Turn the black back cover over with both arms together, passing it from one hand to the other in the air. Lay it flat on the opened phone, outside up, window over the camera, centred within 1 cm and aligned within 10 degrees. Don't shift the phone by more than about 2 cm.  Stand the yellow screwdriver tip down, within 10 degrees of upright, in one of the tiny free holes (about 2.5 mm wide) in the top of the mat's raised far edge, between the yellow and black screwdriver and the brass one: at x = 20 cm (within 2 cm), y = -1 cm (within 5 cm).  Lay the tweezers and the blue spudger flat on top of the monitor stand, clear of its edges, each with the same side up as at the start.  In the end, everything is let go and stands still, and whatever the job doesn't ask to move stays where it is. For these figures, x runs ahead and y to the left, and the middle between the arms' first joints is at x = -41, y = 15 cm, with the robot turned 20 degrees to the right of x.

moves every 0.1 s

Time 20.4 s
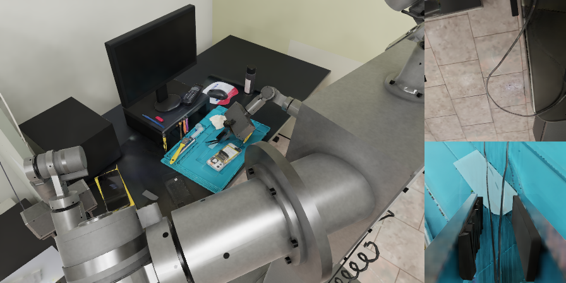C546 R504737482434572478468501595019e622695457 L394705353500600499575501566096e424690312

R500501499
R500502500
hold
R500500500
R500500500
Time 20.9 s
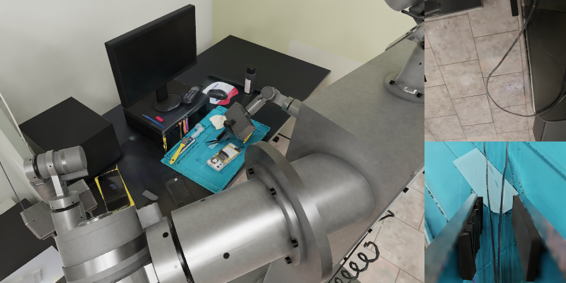C546 R504737482434572478468500595019e623695457 L394705353500600499575501566096e424690312

R501497500
hold
hold
R500501500
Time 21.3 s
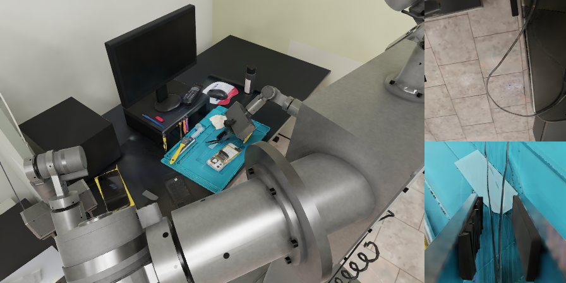C546 R504737482434572478468500595019e623695457 L394705353500600499575501566096e424690312

R500501500500500500480
R500500500500500500480
R500500500500500500491
R500500500500500500491
R500500500500500500491
R494477498494504504491
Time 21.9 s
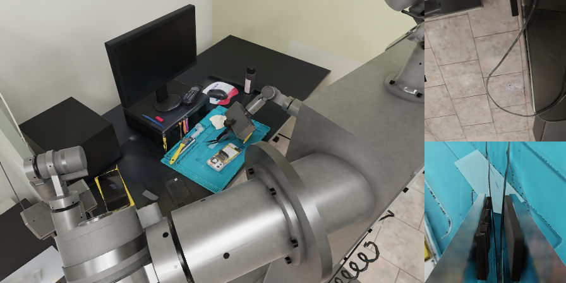C546 R504735482433571477469502595009e622695457 L394705353500600499575501566096e424690312

R489454497489509508491
R476453494487510509491
R465458491486509509491
R460459490487509509491
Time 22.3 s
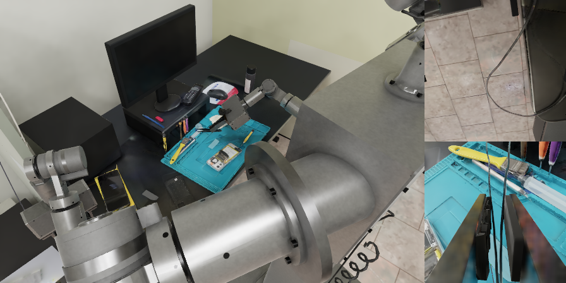C546 R492716479421557475482517597009e616693452 L394705353500600499575501566096e424690312

R458460489487510509491
R458461488486510509491
R458461488486509509491
R458461488487509509491
